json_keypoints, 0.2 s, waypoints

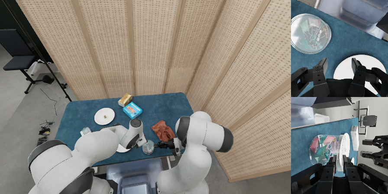R 285 -165 90, 4 93 -38, 2 38 93, 12. L 298 -8 132, 0 0 -100, -51 86 0, 50. Camera -57 -39 1108, 65 -4 -76, -2 -100 3
{"right": {"points": [280.4, -276.5, 135.1, 285.0, -171.4, 75.1, 285.6, -159.3, 105.0]}, "left": {"points": [297.7, -8.3, 252.1, 279.9, 22.0, 132.1, 315.4, -38.3, 132.0]}}

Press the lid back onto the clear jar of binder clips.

{"right": {"points": [279.3, -277.2, 138.5, 284.5, -174.8, 72.1, 285.5, -157.5, 114.7]}, "left": {"points": [297.6, -8.5, 252.1, 279.7, 21.8, 132.1, 315.2, -38.6, 132.0]}}
